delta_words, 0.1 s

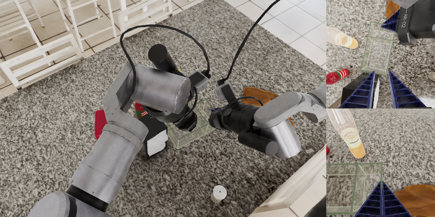R 165 707 454, -38 64 67, 87 -1 49, 3. L 57 612 364, 31 89 33, 67 4 -74, 31. Camera 770, 0 84 55, 100 0 0

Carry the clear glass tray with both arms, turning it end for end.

R right 5 down 1 near 4 tipaway 0 close 3 L right 7 down 14 near 12 tipnear 3 cw 3 tipleft 2 close 1
